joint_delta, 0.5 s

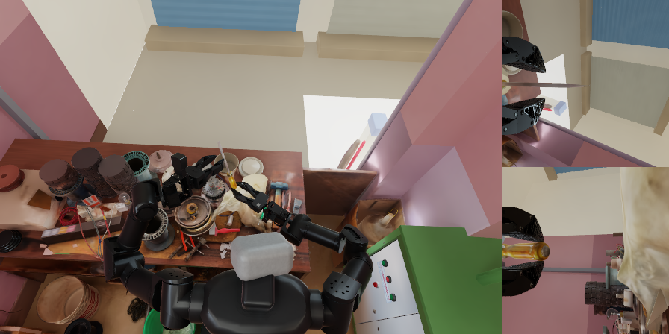R joints -56 -35 89 -91 124 25 2, 520 107 256, 50 86 9, -86 51 0, 28. L joints -33 50 5 -126 108 59 33, 525 167 473, 81 -53 -25, -49 -84 22, 37. Camera -93 25 1377, 54 1 -84, 4 -100 2

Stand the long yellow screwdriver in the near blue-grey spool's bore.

R500500500500500500500472 L462473445529460493494463
